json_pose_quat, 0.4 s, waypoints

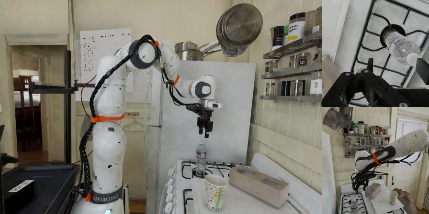R 521 227 247, 1 3 -100, -1 100 3, 66. Camera 57 -621 488, 22 97 -9, 97 -22 5
{"arm": {"position": [0.521, 0.227, 0.247], "rotation": [0.007, -0.004, 1.000, 0.016], "gripper": 0.066}}

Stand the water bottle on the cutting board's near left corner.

{"arm": {"position": [0.541, 0.275, 0.240], "rotation": [-0.002, 0.012, 1.000, 0.001], "gripper": 0.065}}
